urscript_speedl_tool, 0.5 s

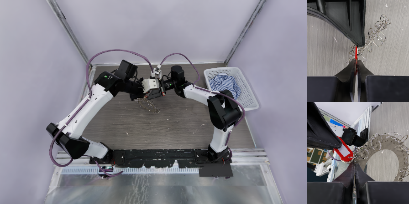R -39 639 396, -96 5 -28, -12 82 56, 2. L -69 600 382, 58 77 25, 15 20 -97, 3. Camera 856, -2 87 49, 100 3 0

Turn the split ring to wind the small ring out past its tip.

speedl(in_tool([0.001, -0.004, 0.000, 0.04, -0.03, -0.01]), a=5) # right
rq_move(255) # right
speedl(in_tool([0.006, 0.005, -0.009, 0.02, -0.02, -0.01]), a=5) # left
rq_move(255) # left
